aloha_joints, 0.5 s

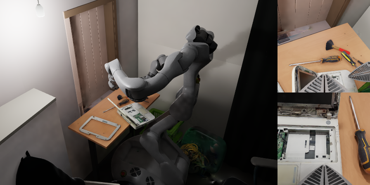R joints -88 -48 -29 -123 10 -55 27, 415 -105 63, 35 41 -84, 84 -53 8, 0. L joints 28 71 61 -119 -98 57 4, 492 84 288, 27 -56 -79, -67 -70 26, 0. Camera -235 1462 1308, 31 -77 -56, -93 -37 0
[0.482, 1.243, 1.059, -2.082, -1.715, 0.992, 0.069, 0.00, -1.536, -0.829, -0.502, -2.151, 0.183, -0.957, 0.477, 0.00]

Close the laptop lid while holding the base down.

[0.121, 1.126, 1.526, -1.998, -1.830, 0.878, 0.236, 0.00, -1.536, -0.829, -0.502, -2.151, 0.183, -0.957, 0.476, 0.00]
